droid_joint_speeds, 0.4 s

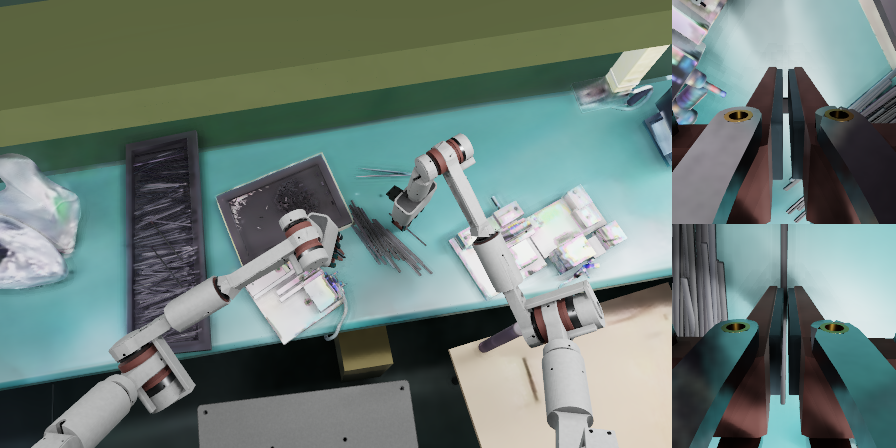R joints 144 -74 -121 -70 38 112 -16, 534 -269 11, 0 1 -100, 65 -76 0, 2. L joints -125 -111 153 -73 -26 92 -138, 473 -115 39, 5 -24 -97, 93 -34 13, 3. Camera 136 -65 1342, 30 -4 -95, -11 -99 1

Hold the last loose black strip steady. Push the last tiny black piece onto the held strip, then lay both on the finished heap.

[0.00, -0.01, 0.01, -0.01, -0.01, 0.03, 0.04, 0.78, 0.00, 0.00, 0.00, 0.00, 0.00, 0.00, 0.00, 0.98]
